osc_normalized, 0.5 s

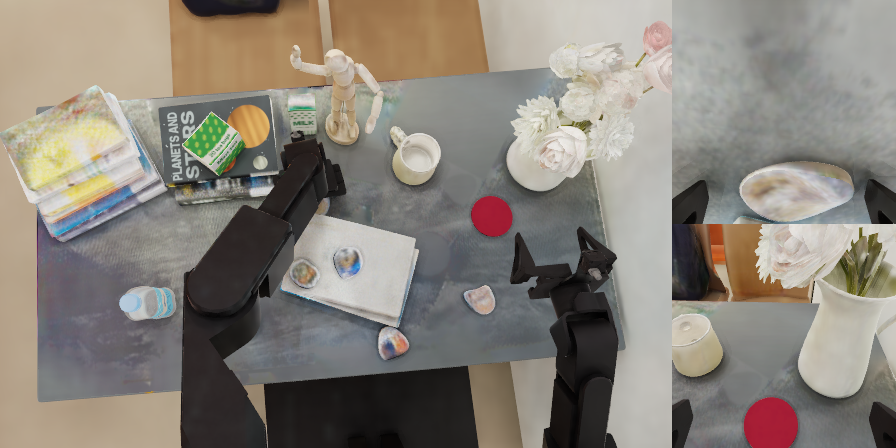R 385 -285 215, 93 0 -36, 0 -100 0, 99. L 530 98 13, -22 -2 -97, 14 -99 -1, 87. Camera 315 70 1002, 16 -2 -99, -10 -100 0

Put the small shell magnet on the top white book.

[0.000, 0.000, 0.000, 0.000, 0.000, 0.000, -0.98, 0.001, -0.007, 0.001, -0.005, 0.002, -0.008, 0.37]
